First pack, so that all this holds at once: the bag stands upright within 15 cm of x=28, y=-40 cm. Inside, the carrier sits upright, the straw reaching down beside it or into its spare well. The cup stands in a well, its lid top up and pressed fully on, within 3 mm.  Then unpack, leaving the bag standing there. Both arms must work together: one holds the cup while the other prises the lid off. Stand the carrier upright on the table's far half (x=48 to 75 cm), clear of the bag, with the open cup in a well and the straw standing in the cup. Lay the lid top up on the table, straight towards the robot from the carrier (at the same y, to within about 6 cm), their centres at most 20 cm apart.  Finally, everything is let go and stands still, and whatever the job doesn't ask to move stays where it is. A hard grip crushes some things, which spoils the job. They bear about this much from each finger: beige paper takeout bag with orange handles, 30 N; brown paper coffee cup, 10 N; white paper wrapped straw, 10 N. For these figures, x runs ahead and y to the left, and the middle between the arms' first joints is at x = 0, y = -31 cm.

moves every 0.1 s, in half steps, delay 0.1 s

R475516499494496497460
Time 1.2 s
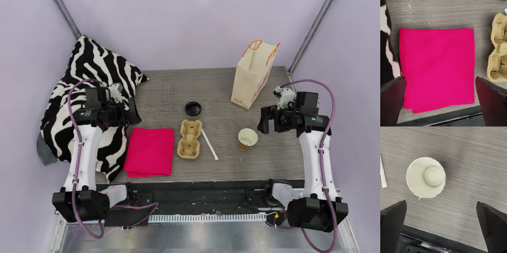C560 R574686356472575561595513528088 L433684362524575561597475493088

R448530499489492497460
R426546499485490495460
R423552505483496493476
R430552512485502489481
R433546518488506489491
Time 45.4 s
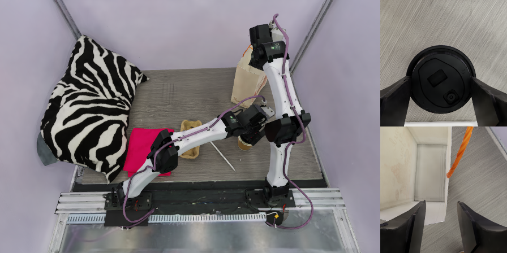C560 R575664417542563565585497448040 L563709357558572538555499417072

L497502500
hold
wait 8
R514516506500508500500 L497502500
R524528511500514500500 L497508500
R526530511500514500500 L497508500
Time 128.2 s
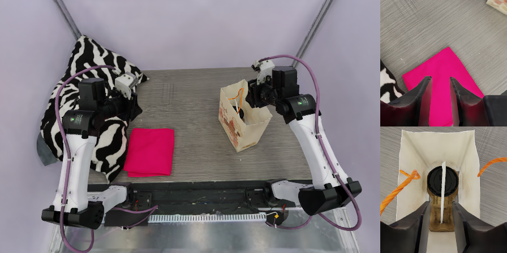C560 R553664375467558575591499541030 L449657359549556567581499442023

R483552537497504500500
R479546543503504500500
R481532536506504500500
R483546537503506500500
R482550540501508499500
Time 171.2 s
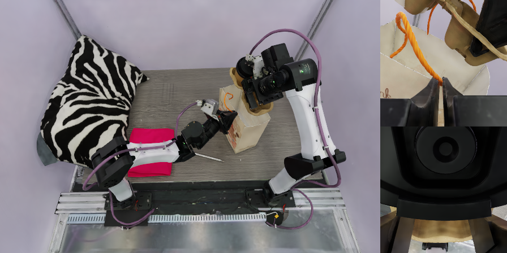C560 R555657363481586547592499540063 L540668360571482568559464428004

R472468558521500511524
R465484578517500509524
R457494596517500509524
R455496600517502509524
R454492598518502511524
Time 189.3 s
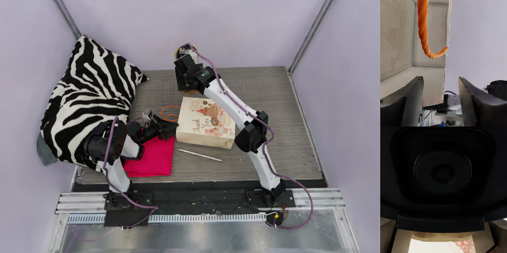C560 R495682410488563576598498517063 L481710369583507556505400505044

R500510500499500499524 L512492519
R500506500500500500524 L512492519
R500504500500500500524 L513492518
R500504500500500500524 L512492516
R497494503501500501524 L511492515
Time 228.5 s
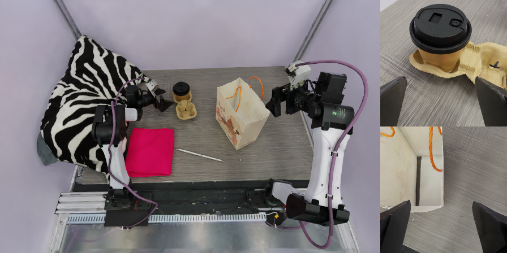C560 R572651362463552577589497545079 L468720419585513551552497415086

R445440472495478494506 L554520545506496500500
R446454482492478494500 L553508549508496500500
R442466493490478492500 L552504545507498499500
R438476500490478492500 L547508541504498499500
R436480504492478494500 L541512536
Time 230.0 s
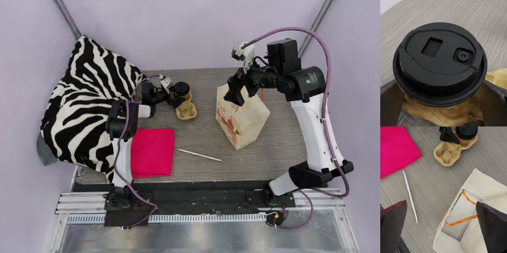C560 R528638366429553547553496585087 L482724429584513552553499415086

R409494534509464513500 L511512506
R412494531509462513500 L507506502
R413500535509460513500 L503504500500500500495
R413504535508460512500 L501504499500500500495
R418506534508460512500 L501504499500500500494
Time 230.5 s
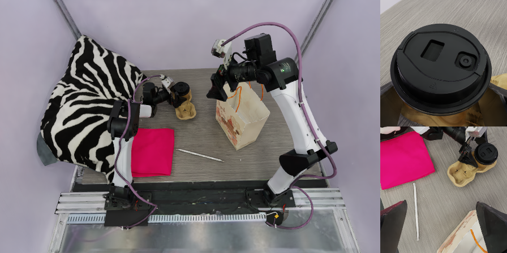C560 R512642372418549531536500593087 L483725430584513553553499415084

R419516533507462510500 L501504499500500500494
R426522532507462510500 L501502499500500500495
R432524529505466509500 L501502499500500500494
R451512520507472507500 L500502497500500500494
R460510515507476507500 L500502497500500500495
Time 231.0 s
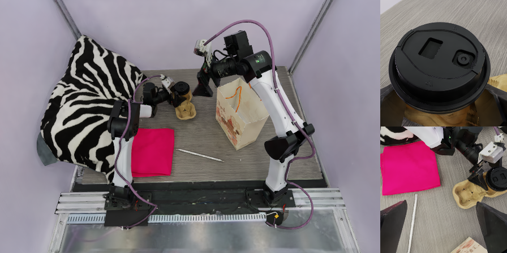C560 R498648379412546515518502598087 L484725430584512553553499415077

R468508510507480507500 L500502497500500500495
R470508508507480507500 L500502497500500500507
R471510510507482505500
R474510513507484505500
R478510509506486503500
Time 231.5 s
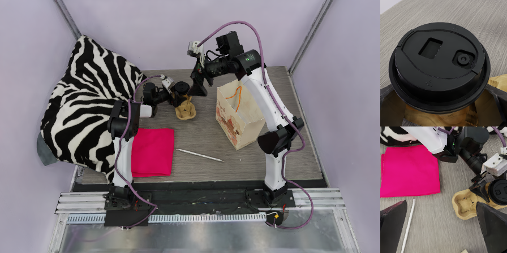C560 R493652382410544508510502600087 L484725430584512553553499415077

R483508505503488503500
R483506505504488504500
R483506505504488504500
R484508503503488503500
R487504504503490503500
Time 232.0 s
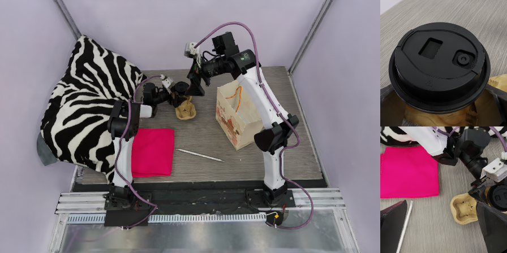C560 R490654383410543505506501600087 L484725430584512553553499415077

R490500501503490503500
R496500496501492501500
R497498494501492501500
R499500493501494501500
R499502493
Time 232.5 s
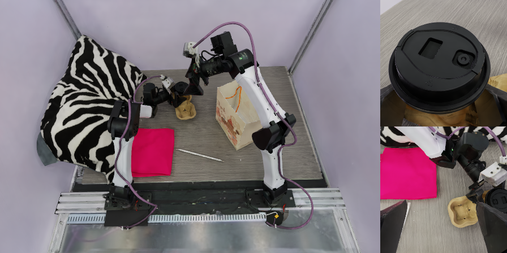C560 R489654384409542504504499600087 L484725430584512553553499415077

R500506494
R499506496
R500506497
R500506497
R501506499
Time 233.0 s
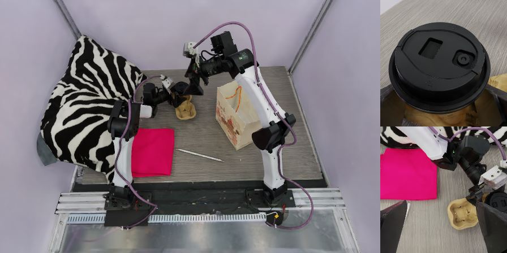C560 R488654384409541503502498600087 L484725430584512553553499415077

R501506499
hold
hold
R500496500
R500494500
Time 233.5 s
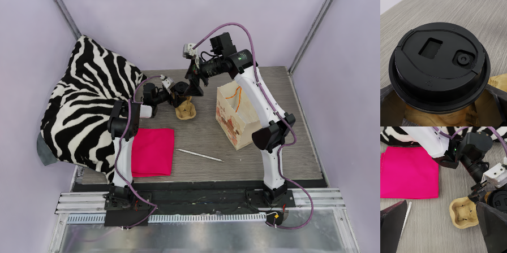C560 R488655384409542502502500600087 L484725430584512553553499415077

R500494500
R500494500 L500490500
R501494499 L500478500
R500494500 L500456500
R500494500 L500434500
R500494500 L500414500
R501494501 L500394503
R501494501 L501376507509500498500
R501494501 L502364511514500498500
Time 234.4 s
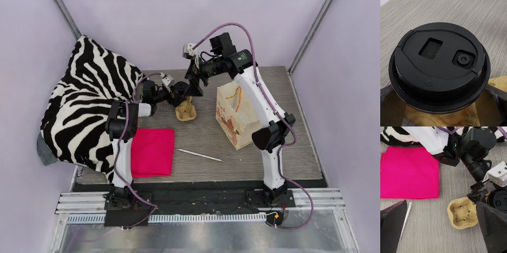C560 R488655383409542502502500600087 L483723428584517552553494416077

R501494501 L496358493516512497500
R501496501 L492358470519522497500
L491372460519526497500
L486392440520530495500
L478418422519530497500
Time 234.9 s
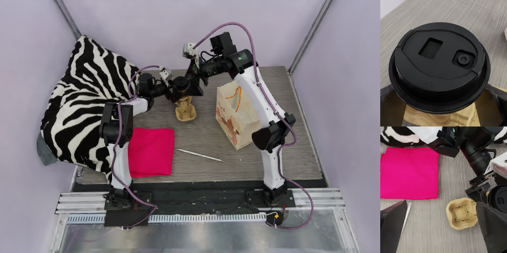C560 R488654383409542502502499600087 L484709424587516546548493413077

L476444414514530498500
R483522502497500494500 L478448407514532498500
R464542502498500489500 L479442408519532497500
R453556502498500486500 L482442411519530497500
R443580506497500481500 L479438408520532495500
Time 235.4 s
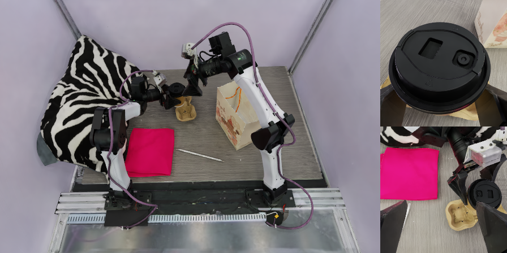C560 R486654383409542502501498600087 L479706408593516534536490407077

R444592513494502478500 L479440411519534497500
R451590520495504480500 L479444414519532497500
R465570521497506484500 L485450436517526498500
R484546515498506489500 L489458440516524497500
R495524512499506493500 L491462446513524496500
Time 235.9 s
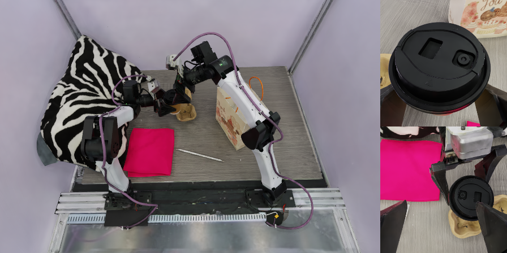C560 R477666382414551500500499600087 L476701395596514523524493403077

R499516511 L488466448510522496500
R498516510 L488462454512520495500
R497518508 L489460458513518496500
R498520507 L492460464514516495500
R497518506 L493460466513514494500
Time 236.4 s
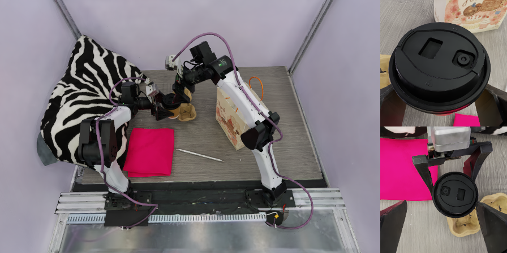C560 R477666383414552502501498600087 L474700388598515515516493402077

R498516504 L492458470513514494500
R499510501 L492458470513514494500
L491460473512514495500
L495458480513512494500
R499496499 L498454489515510492500
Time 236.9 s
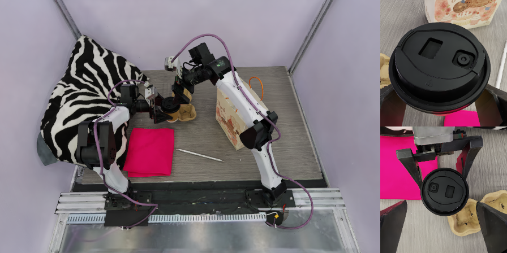C560 R476669384415553502502500600087 L473701384598515511513492401077

R499496499 L499448496517508492500
L499448499517508492500
L499448499517508492500
L497452500517508492500
L500464500513506494500
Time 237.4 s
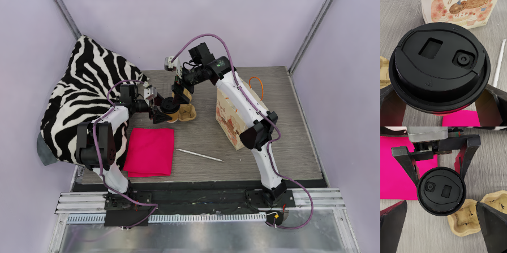C560 R476669384415553502502500600087 L473698383599514510510495401077

L500484500506504497500
hold
L501506501
L501510501
L500510500
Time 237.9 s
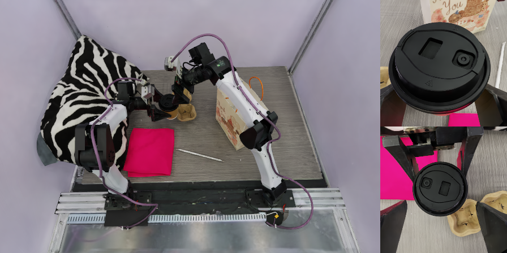C560 R476669384415553502502500600087 L473693383599511508508500400077

L500510500
L500510500
L501510501
L500508503
L500508503
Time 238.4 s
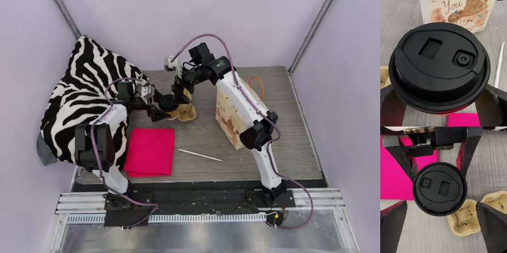C560 R476669384415553502502500600087 L473693383599511508508499400077

L498508504
R482512498 L500508503
R466522495 L500506503
R455528495 L500504503
R455532501
R471534510
R484540518
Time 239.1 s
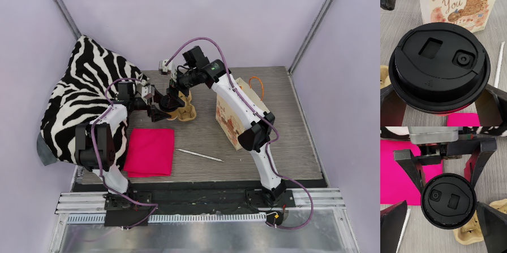C560 R471670380415553500500500600087 L473694383599511507508499400077

R493538519
R499524517
R499504514507504505500
R501502513507502505500
R504494510507502505500
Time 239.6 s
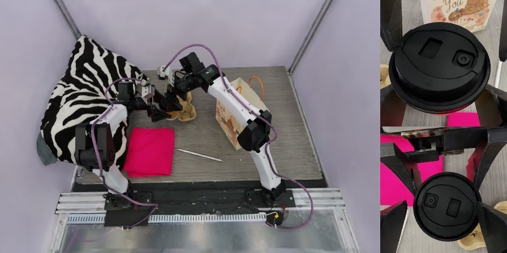C560 R469680382417555498500503600087 L473695383599512508508499400077

R505488506508502506500
R507488505507502505500 L500496497
R507488502507502505500 L500496497
R508488503506502503494 L500494497
R510488502506502503494 L500494497
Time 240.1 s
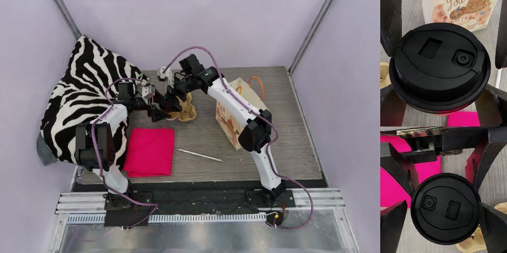C560 R468681382416554499500502600086 L473695384599512509509498400077

R510488502504502502488 L502494496
R511488501504502502488 L502494496
R510488499503502500488 L502494496
R512490495500500500488 L500496497
R510490493500500500488
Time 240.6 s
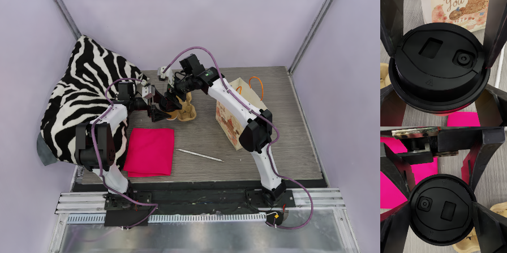C560 R468681383416554501501500600073 L473695383599512508509498400077

R510490493500500500494
R507490493500500500494
R504492496500500500494
R503494497500500500504 L497500503
R502496496 L497502503
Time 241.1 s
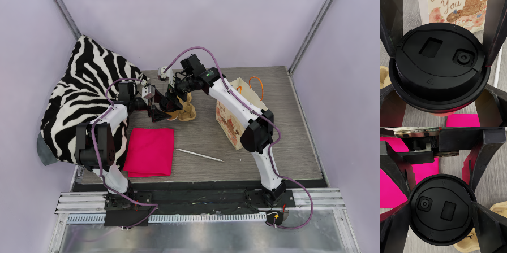C560 R469680383416553501501500600073 L474694383599511507507499400077

R502496496 L497502503
R502496496 L497502503
L497504503
L498506504
L498506504
L498506504
L498506504
L498506504
L498506504
L498506504
R501498499507500499500 L498506504
R500496497516500499500 L497506503
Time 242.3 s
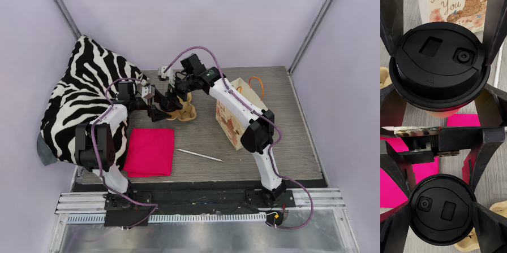C560 R469679383415553501501500600073 L474694383599511507507499400077

R500494497523500501500 L499504501
R500492500527500500500 L497504503
R497490500530500500500 L496504504
R493492501530498500500 L496504501
R485502508531498502500 L500498497
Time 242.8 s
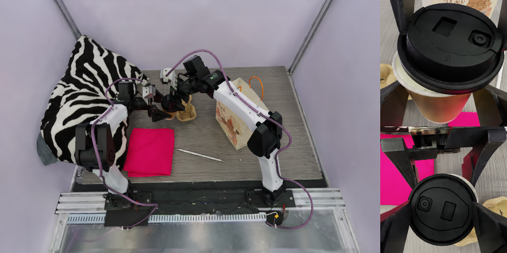C560 R472677380416554507502490599073 L473695384599513510510500400077

R479500522535500503500 L509496489497506494500
R477490531532502506500 L511496488497506494500
R476476533527502506500 L509496489499506496500
R498446537512502508500 L509494489499506496500
R521418538498502507500 L509494489499506496500
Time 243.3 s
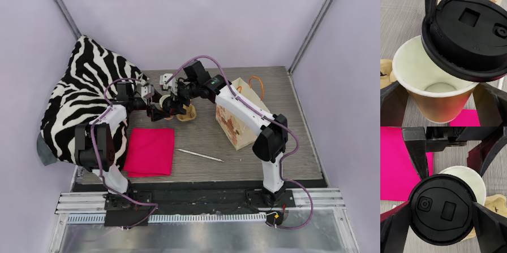C560 R473677377417555510500482598073 L472695385598513511512499401076

R517426536497500508500 L508494490499506496500
R507474532496500504500 L506496492500506497500
R496544522489498494500 L505498493
R484568518486498491500 L503500497
R480558523492498494500
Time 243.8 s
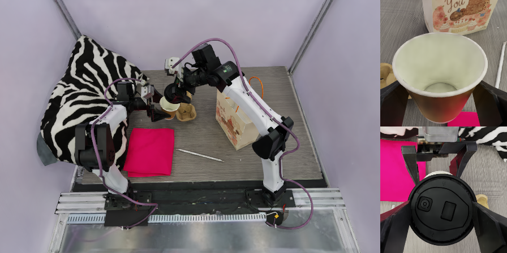C560 R478660379414550513503480598073 L472694383599511509509498400076

R475548526
R476538524
R481522520
R488500516504498504500 L500498503
R492482510508498506500 L498496504
